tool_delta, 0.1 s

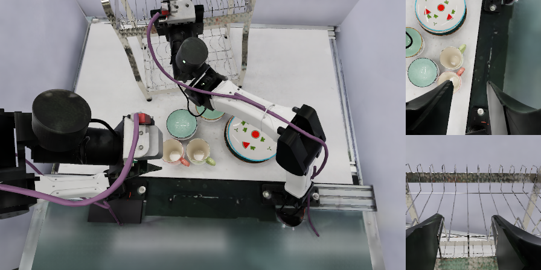R -67 433 479, -12 -28 95, 99 0 13, 60. L -92 427 90, 81 59 6, 8 -1 -100, 44. Camera 827, 0 95 30, 100 0 0

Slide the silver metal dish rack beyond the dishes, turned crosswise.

R496564498485495495459 L500500500500500500500
